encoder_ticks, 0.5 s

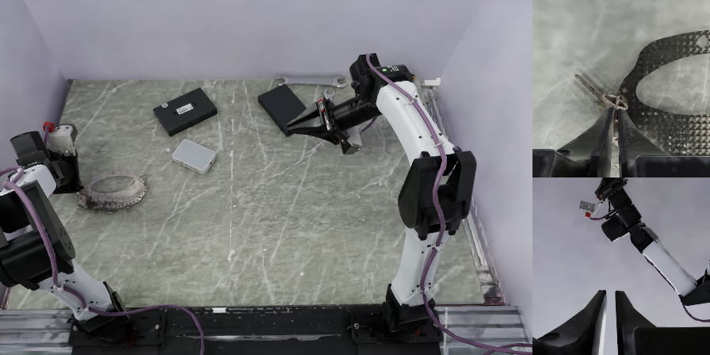R joints 10 113 105 -74 -55 96, 366 -78 250, -6 82 -57, -99 -12 -7, 7. L joints 28 95 52 -13 14 19, 346 455 49, 61 5 -79, 8 -100 0, 4. Camera -177 10 952, 51 -3 -86, -1 -100 3
2161,3333,3247,1210,1426,3142,7,2369,3126,2644,1903,2204,2263,4

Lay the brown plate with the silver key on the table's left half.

2161,3333,3247,1210,1426,3142,7,2373,3101,2653,1874,2207,2265,20
